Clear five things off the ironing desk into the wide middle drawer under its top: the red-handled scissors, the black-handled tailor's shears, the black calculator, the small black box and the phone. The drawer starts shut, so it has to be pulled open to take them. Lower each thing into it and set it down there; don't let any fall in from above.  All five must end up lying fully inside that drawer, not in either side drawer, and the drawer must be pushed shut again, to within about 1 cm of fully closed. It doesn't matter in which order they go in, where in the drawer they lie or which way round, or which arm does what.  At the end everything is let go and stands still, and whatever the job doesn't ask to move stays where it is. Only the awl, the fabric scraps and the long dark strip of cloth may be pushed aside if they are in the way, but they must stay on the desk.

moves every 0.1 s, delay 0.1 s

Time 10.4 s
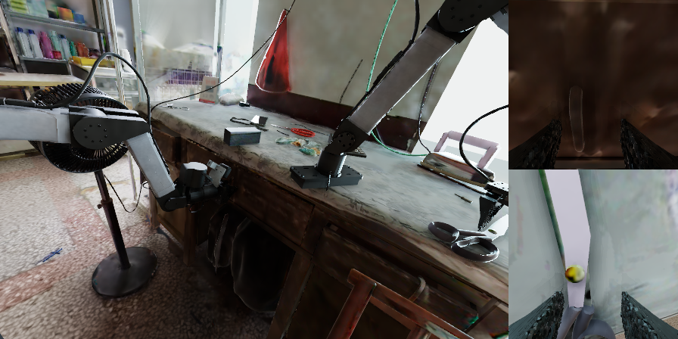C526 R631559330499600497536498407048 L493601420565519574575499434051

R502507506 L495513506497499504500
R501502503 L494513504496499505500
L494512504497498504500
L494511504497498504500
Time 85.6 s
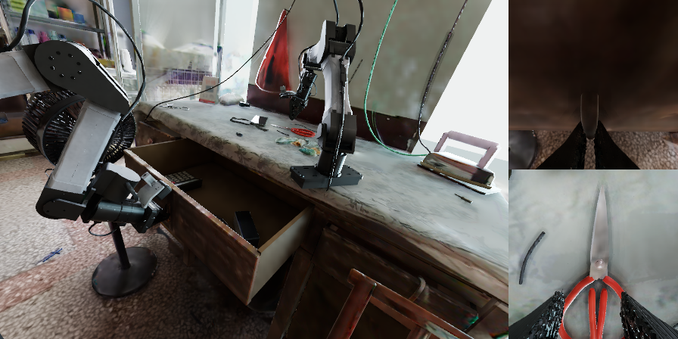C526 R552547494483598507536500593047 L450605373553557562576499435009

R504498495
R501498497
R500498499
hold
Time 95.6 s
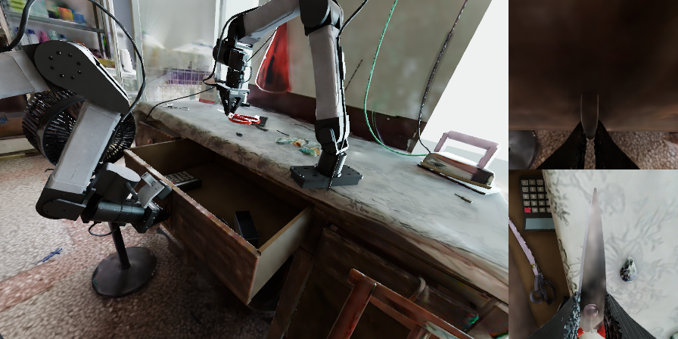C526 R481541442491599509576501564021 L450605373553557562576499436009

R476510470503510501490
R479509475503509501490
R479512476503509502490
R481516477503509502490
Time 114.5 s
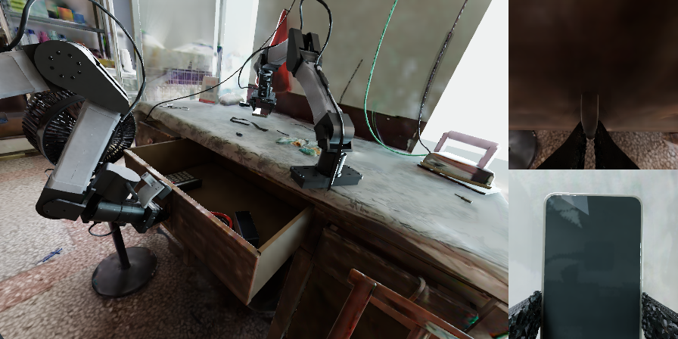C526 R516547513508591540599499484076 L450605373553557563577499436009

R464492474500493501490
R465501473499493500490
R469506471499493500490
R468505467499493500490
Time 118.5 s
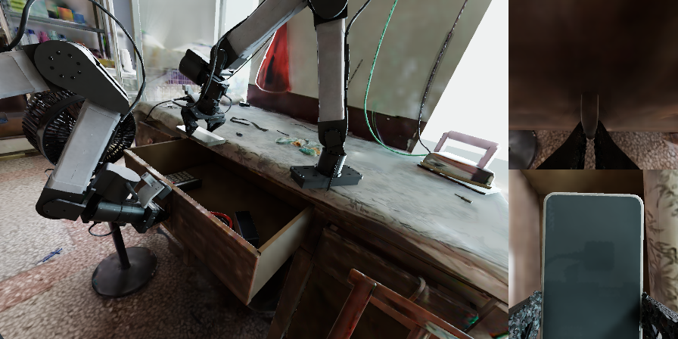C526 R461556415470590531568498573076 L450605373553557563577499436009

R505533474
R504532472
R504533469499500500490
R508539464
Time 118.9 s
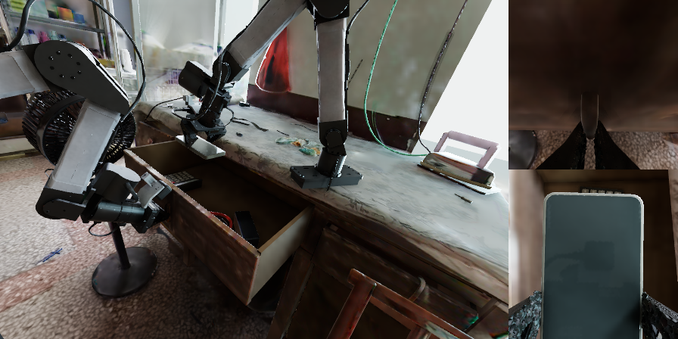C526 R462562407468590530569501572076 L450605373553557563577499436009

R506540458500493498490
R502538457502488497490
R499535459503486497490
R501543478504490496490
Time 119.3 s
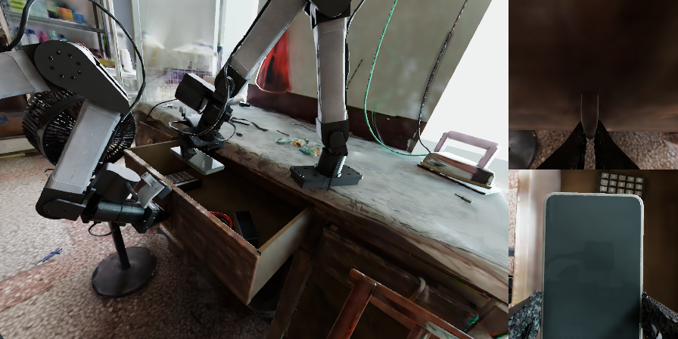C526 R462568395464589528564501577076 L450605373553557563577499436009

R505551497504494495490
R511560512505496493490
R512550511504496493490
R514546516504498493490
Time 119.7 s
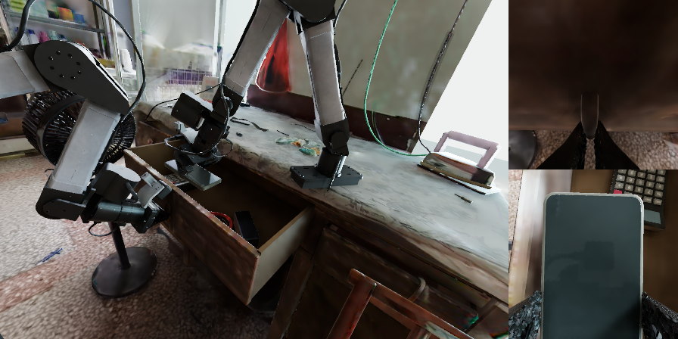C526 R462579392463588528559499581076 L450605373553557563577499436009

R514545519504499494490
R517551522504500493490
R520547518503500492490
R522546517503500492490
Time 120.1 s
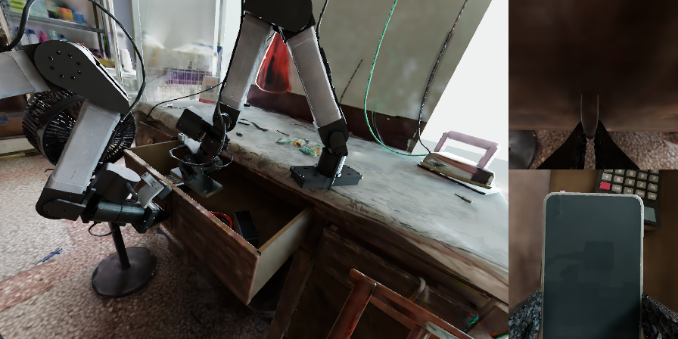C526 R463588399465588532561496579076 L450605373553557563577499436009

R523546517503500493490
R526550518502500492490
R526545514502500492490
R525540510501499492490
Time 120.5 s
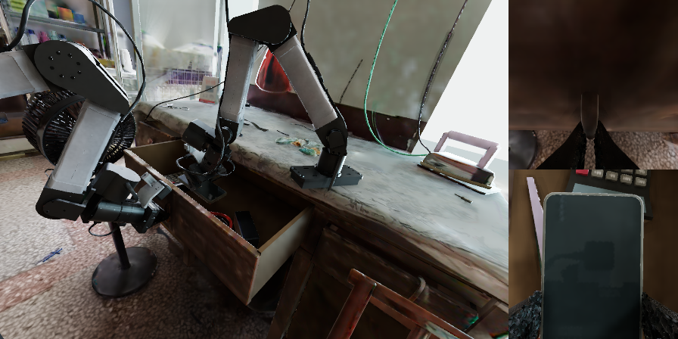C526 R467598405468588535564493576076 L450605373553557563577499436009

R521535506501498494490
R521535505501498494490
R523535504500499493490
R522531501500499492490
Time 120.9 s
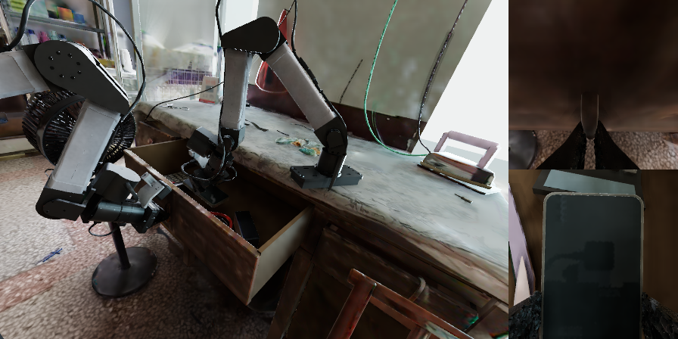C526 R469603409469588536566492575076 L450605373553557563577499436009

R519528500500498493490
R518527499500498493490
R518528499500498493490
R518529499500498493490
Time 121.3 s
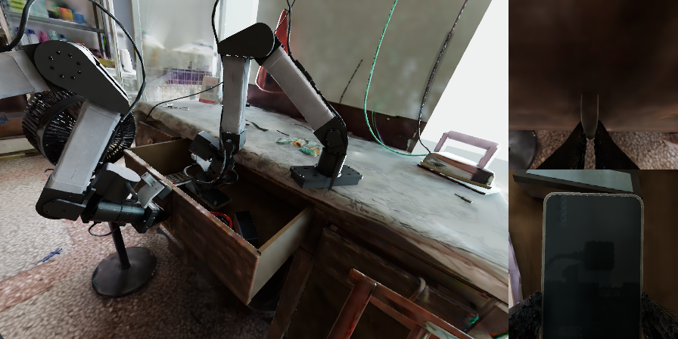C526 R471606410471588537566491574076 L450605373553557563577499436009

R517529499500498493490
R517527499500498493490
R516523498500498494490
R516521497500498494490
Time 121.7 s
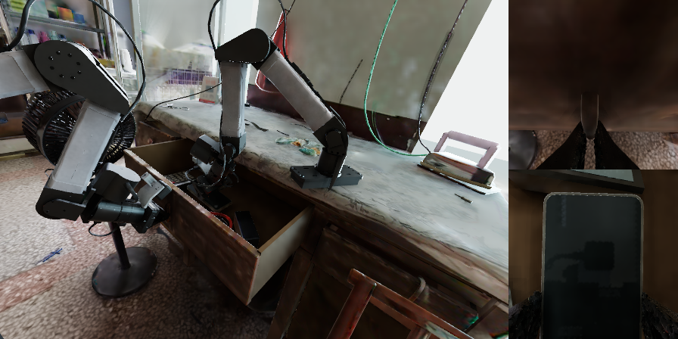C526 R472609411471588537567491574076 L450605373553557563577499436009

R516520497500497493490
R517521496500497493490
R518521496500497493490
R517519496499498493490
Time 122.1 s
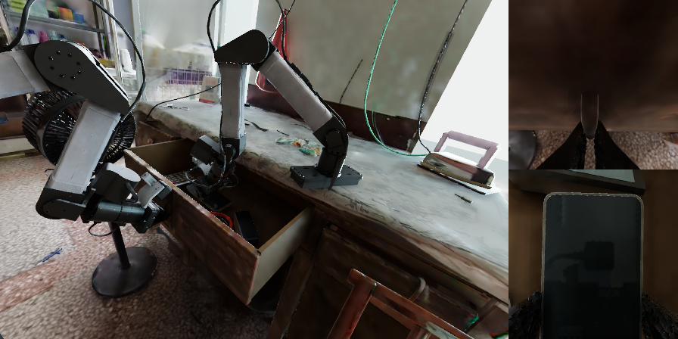C526 R472610411471588537566490575076 L450605373553557563577499436009

R512512497499499495490
R505505499
R502502500
R502502500
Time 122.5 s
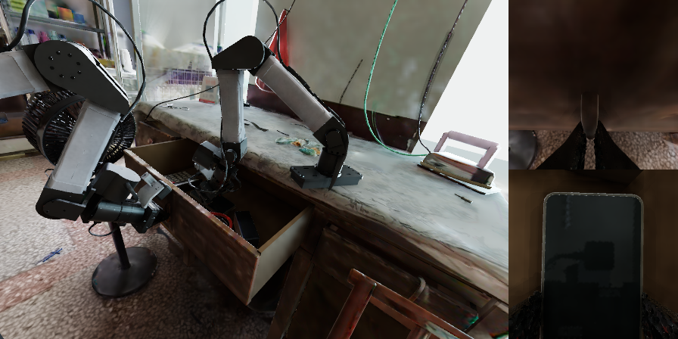C526 R475613410474590536564488575076 L450605373553557563577499436009

R503502499
R503502499
R503502499
R503501499
R502501499
R502501499
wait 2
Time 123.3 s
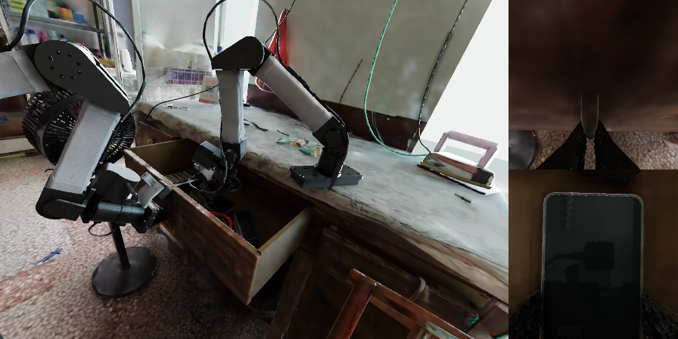C526 R475614410475590536564488575076 L450605373553557563577499436009

hold
hold
hold
R500500500500500500514
R500500500500500500514
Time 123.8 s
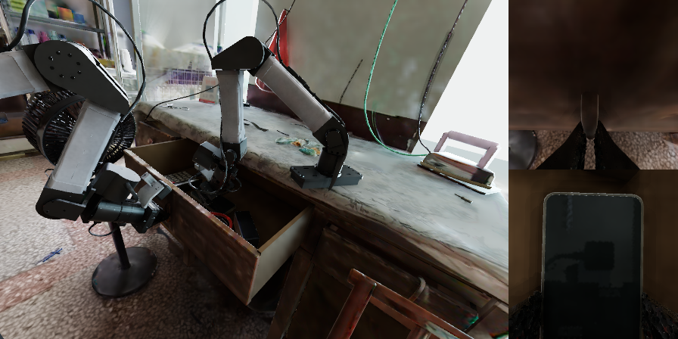C526 R476614410475590536564487575076 L450605373553557563577499436009

R500500500500500500512
hold
hold
hold
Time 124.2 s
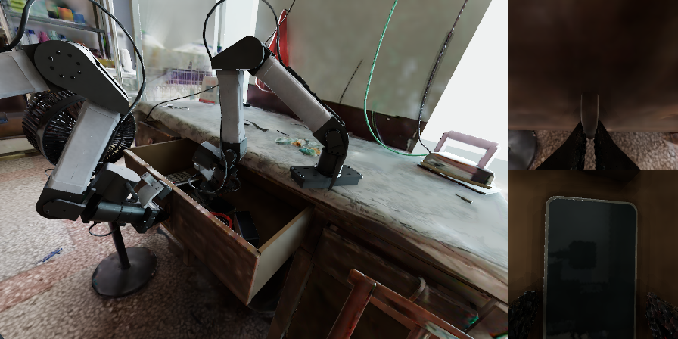C526 R476614410475590536564487575088 L450605373553557563577499436009

R497486492502498500500
R492472484503495501500
R486456472505492502500
R477443461507489504500
R475437459507491507500
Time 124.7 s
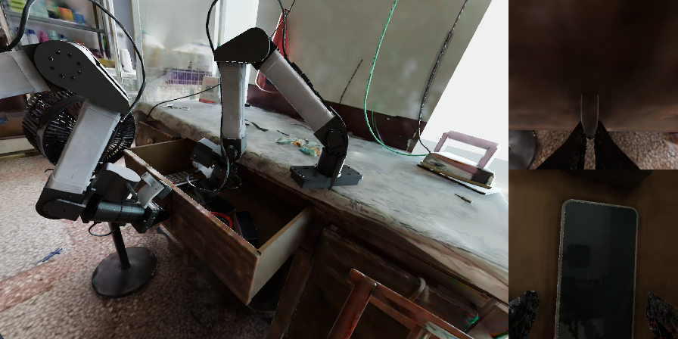C526 R473607406473589538560485578088 L450605373553557563577499436009

R484438462506495508500
R500450487501507507500
R509461510496516507500
R505463518495515503500
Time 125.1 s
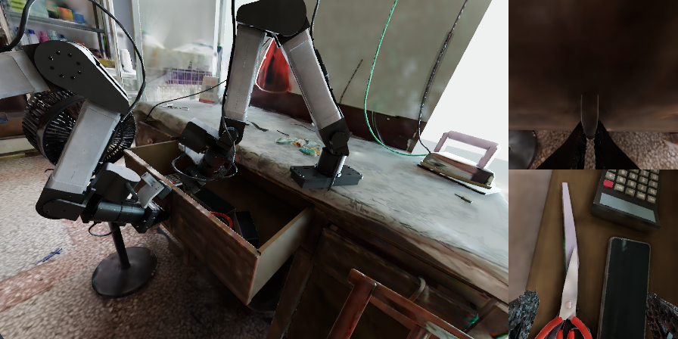C526 R465589396461583540556487582088 L450605373553557563577499436009

R498459518497511500500
R496446510497505495500
R495433506496502492500
R507427503495501490500
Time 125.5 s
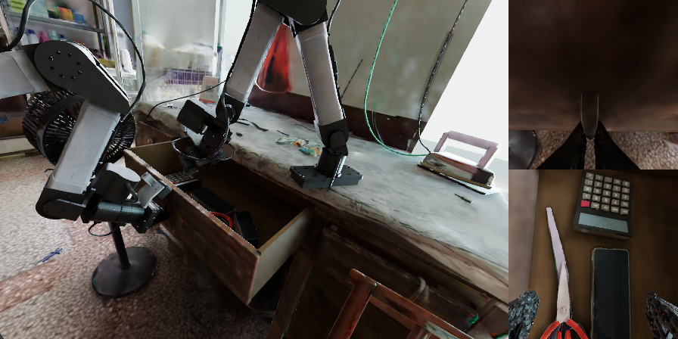C526 R463576402465584542565489575088 L450605373553557563577499436009

R520429501493501488500
R528440495493499487500
R528447492493498488500
R523467491494498491500
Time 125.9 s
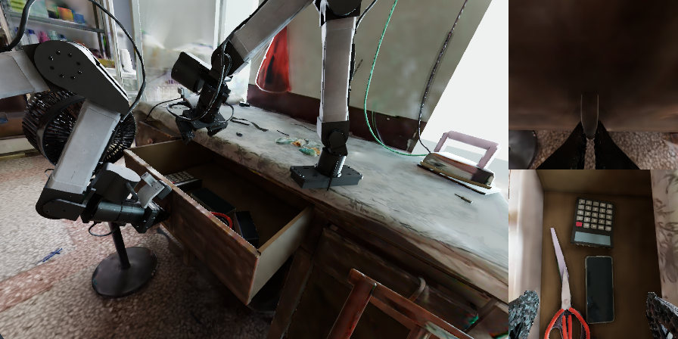C526 R463553404470586541567488573088 L450605373553557563577499436009

R517482492495498493500
R513494492496498495500
R507495493496498497500
R502493494496498500500
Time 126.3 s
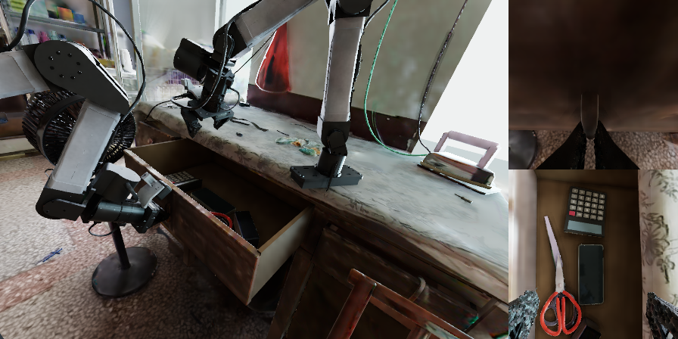C526 R468548404476589540566484574088 L450605373553557563577499436009

R500492494497498501500
R498492496497498502500
R498492497498499502500
R497494499
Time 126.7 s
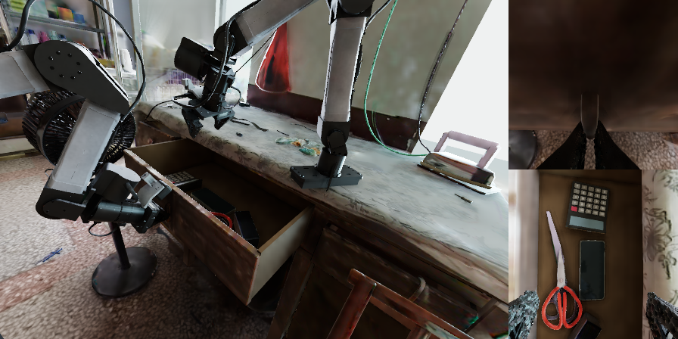C526 R468548402476590537565486575088 L450605373553557563577499436009

R499497500
hold
hold
hold
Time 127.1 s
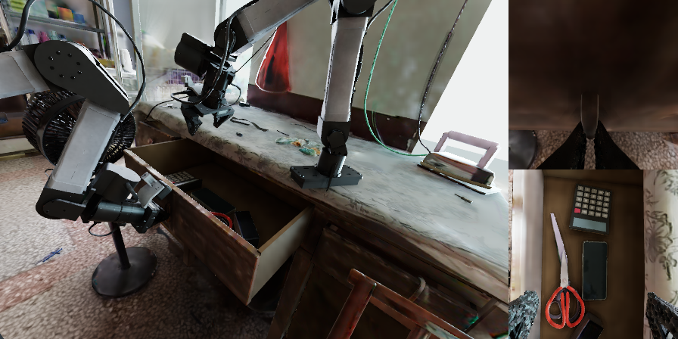C526 R468546402475590536565488575088 L450605373553557563577499436009

hold
L509499509503500498492
L516499518505500496492
L523499528507500495492
L533498539509500493492
L533498541510501493492
L534498541510501492492
L533498540510502492492
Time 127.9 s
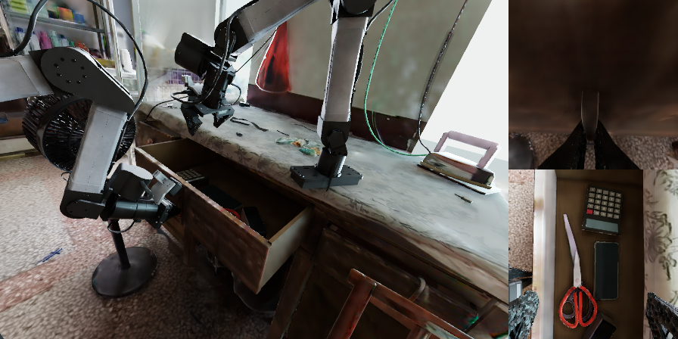C526 R468546402475590536565488575088 L457605381554552566578499437009

L529497536510502493492
L531497538510503493492
L531497539510503493492
L529497536510503493492
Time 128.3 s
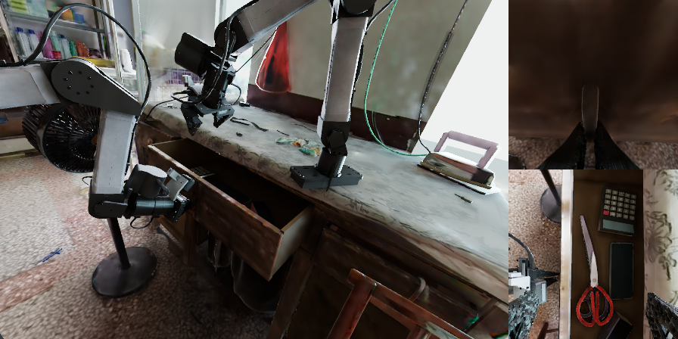C526 R468546402475590536565488575088 L465605391556544570578499438009

L530497537510503493492
L530496537510503493492
L527496534509503493492
L529497536509503494492
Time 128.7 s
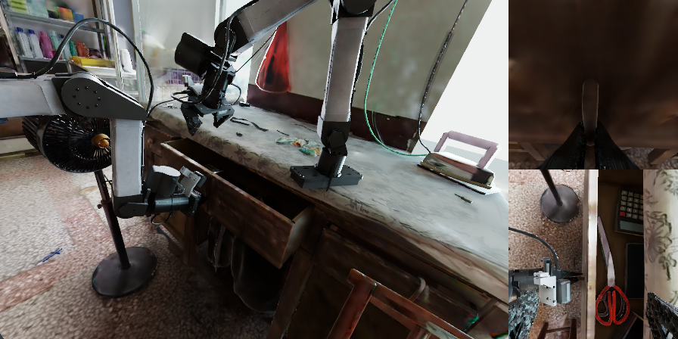C526 R468546402475590536565488575088 L474605400558535573579499438009

L529497537508504494492
L523497529507504495492
L522497528506504496492
L520498526505504496492
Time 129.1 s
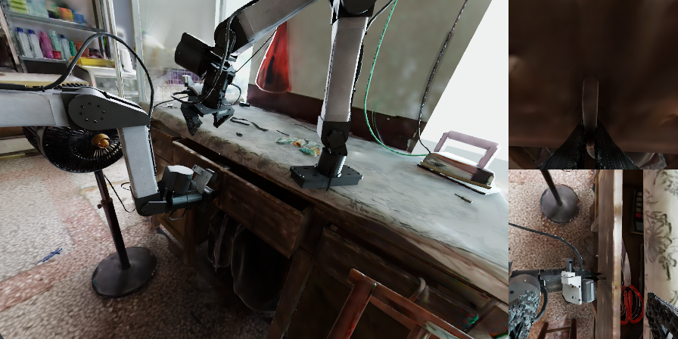C526 R468546402475590536565488575088 L481605410559529575579500438009

L519498525505504496492
L518498523504504497492
L515498520503504498492
L513498518503504498492
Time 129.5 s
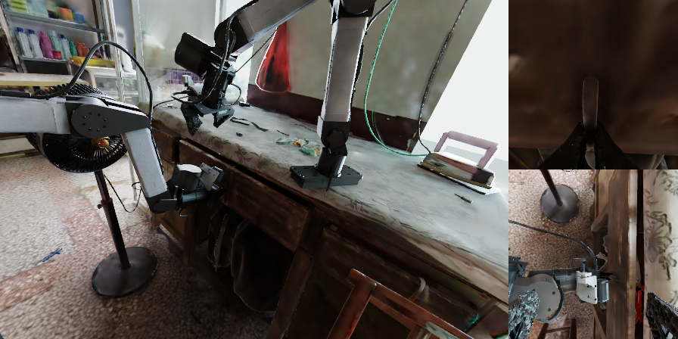C526 R468546402475590536565488575088 L486605416559527576579500438009

L510499513503504498492
L508499512503504498492
L508499512503504498492
L508499512503504498492
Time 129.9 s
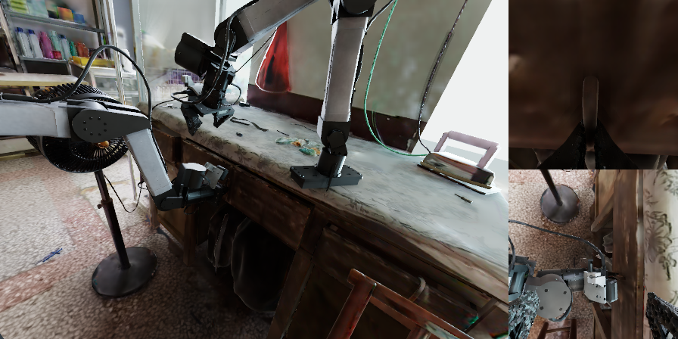C526 R468546402475590536565488575088 L489605419559527576579500438009

L508499512503504498492
L507499511503504498492
L508499512503504498492
L506499510503504498492
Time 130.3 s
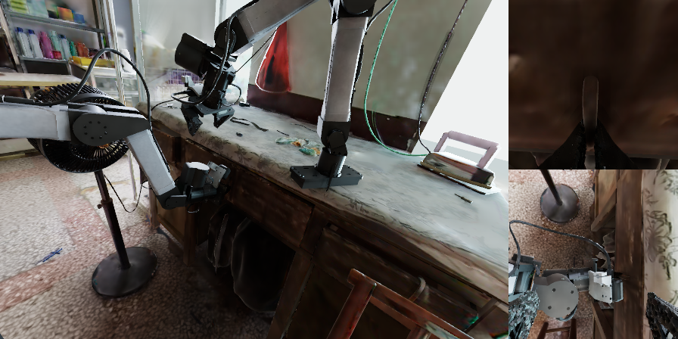C526 R468547402475590536565487575088 L491605421559527576579500438009

L504499508503504498492
L502499505503504498492
L502499505503504498492
L502499505503504498492
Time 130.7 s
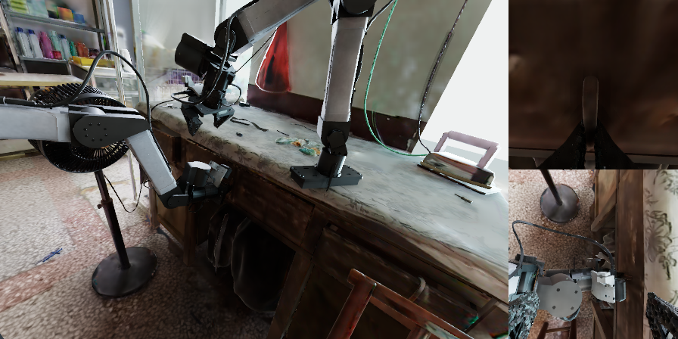C526 R468547402475590536565487575088 L492605422559527576579500438009

L502499505503504498492
L502499504503504498492
L501499504503503498492
L501499503502503499492
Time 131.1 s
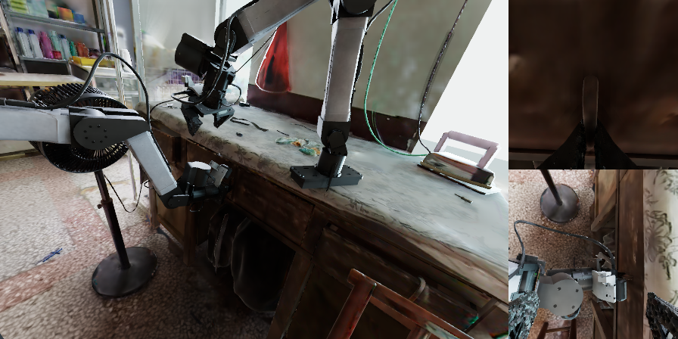C526 R468547402475590536565487575088 L492605422560526575578500438009

L500499502502503499492
hold
hold
hold
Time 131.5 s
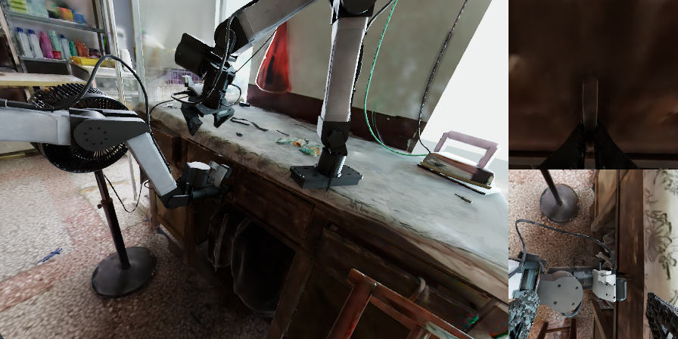C526 R468547402475590536565487575088 L492605423562525574577500436009

L500500499500499500492
L499501498499498501492
L499501499499497501492
L498501499499497501492
L498501499499497501518
L498501499499497501518
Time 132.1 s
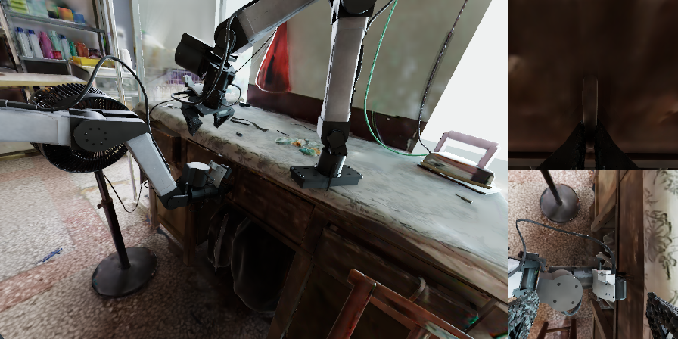C526 R468547402475590536565487575088 L492605423563524574576500435010

L498501499498497501514
L497501501497496499500
L495501503497495499500
L493501504497495499500
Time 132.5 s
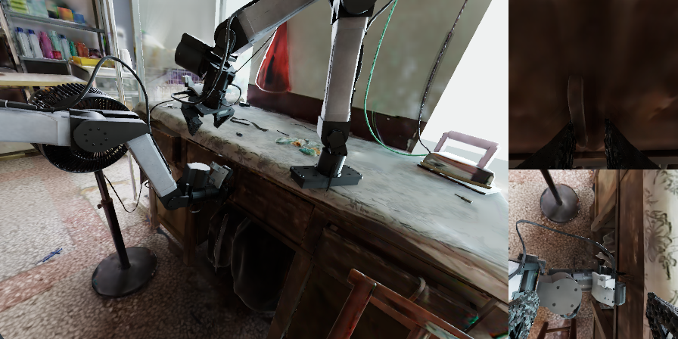C526 R468547402475590536565487575088 L494605421564524573575502434025

L489500498497496499524
L486498492498497499524
L485489487500499498513
L492470490504499494500
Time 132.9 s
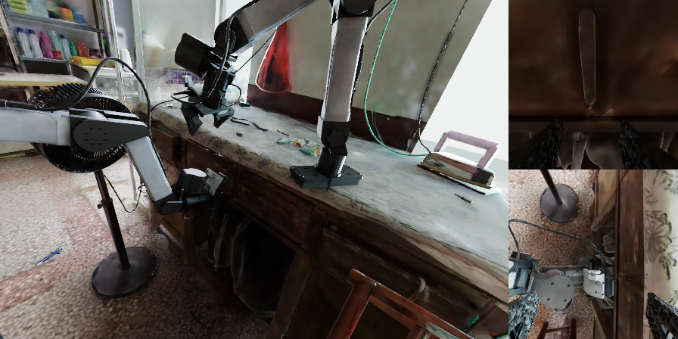C526 R468547402475590536565487575088 L487614417560533572576502435049

L499456495507500491500
L508451503508500489500
L508455504507500489500
L506461503506500491500
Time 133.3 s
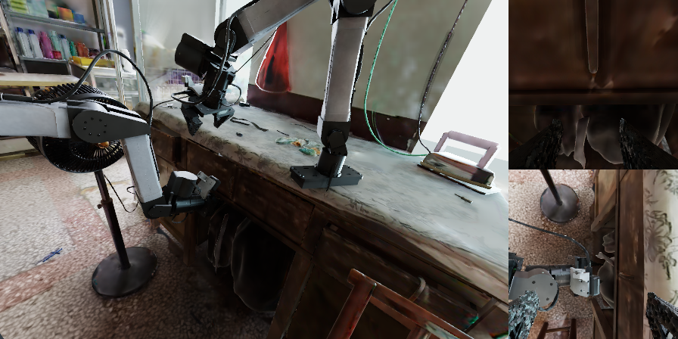C526 R468547402475590536565487575088 L483613412560534572576502435049

L503467500505500492500
L504469500505500493500
L505468501505500493500
L506467502505500492500
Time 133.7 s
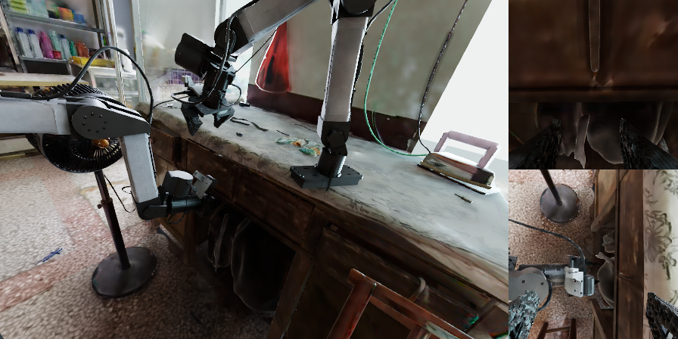C526 R468547402475590536565487575088 L480612410561533572576502435049

L506466502506500492500
L507466504506500492500
L509468505505500493500
L511469507505500493500
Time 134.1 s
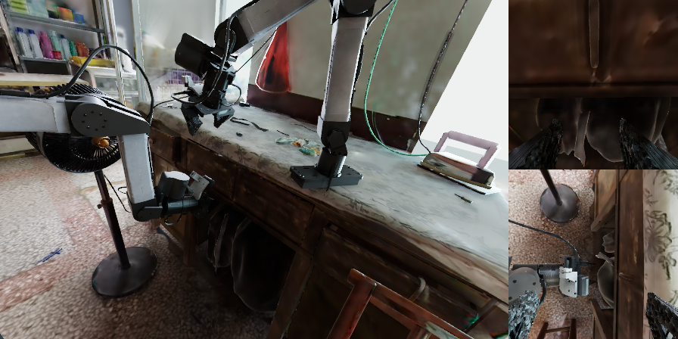C526 R468547402475590536565487575088 L478612408561533572576502435049

L512469508505500493500
L511469508505499493500
L511470508505499494500
L510473507504500494500
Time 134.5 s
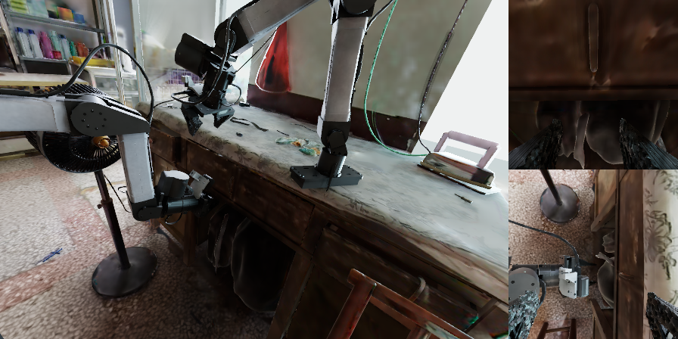C526 R468547402475590536565487575088 L479609408562531572576502435049

L506483505503500496500
L501495502
L498504500
L497506499
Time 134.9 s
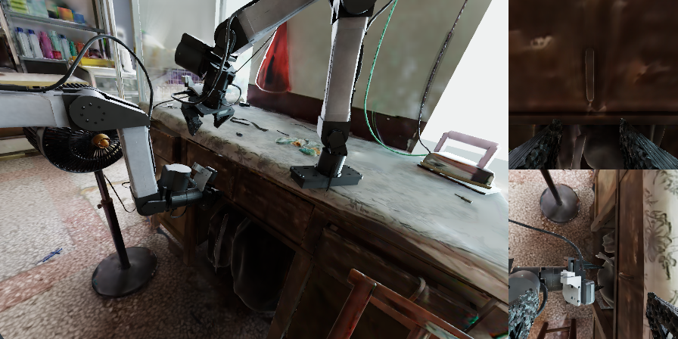C526 R468547402475590536565487575088 L482602410563524574576500435049

L497506499
L498506499
L497506499
L498505499
L498505499
L498505499
L498505499
L498505499
L498505499
L498505499
L498505498
L498505498
L498505499
L498505499
L498505499
L499504498
L499504499
L499504499
L498504499
L499504499
L499504499
L499504499
L499502499
hold
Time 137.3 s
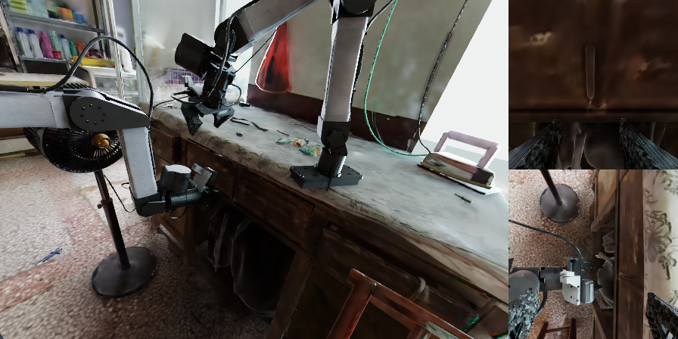C526 R468547402475590536565487575088 L482603410563525573576500435049

hold
hold
hold
hold
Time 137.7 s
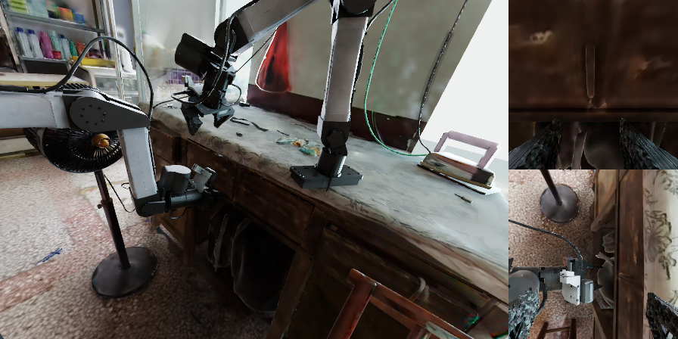C526 R468547402475590536565487575088 L482603410563525573576500435049

done
